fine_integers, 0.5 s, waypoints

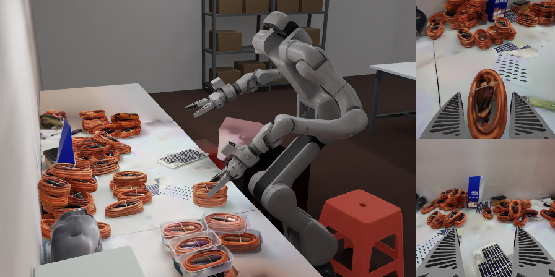R 335 -259 264, 93 0 -38, -1 -100 -1, 119. L 401 205 72, 63 -29 -72, -42 -91 0, 104. Camera 965 1756 893, -31 -89 -34, -94 33 0
33548,-25877,26416,-26041,191,-17511,11905,40075,20470,7241,27079,-5964,10996,10375

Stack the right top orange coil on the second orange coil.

33548,-25877,26416,-26041,191,-17511,11914,41625,18858,13241,27130,-5867,11006,10438
